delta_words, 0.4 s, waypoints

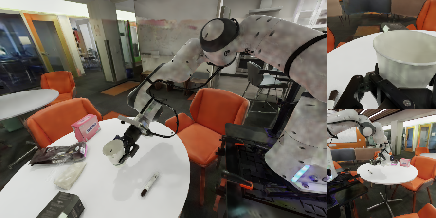R -240 468 406, -50 35 -80, -85 0 53, 76. Camera 587, -2 48 88, 100 4 0

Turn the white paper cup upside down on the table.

R left 1 tipaway 11 ccw 8 tipleft 17 open 1
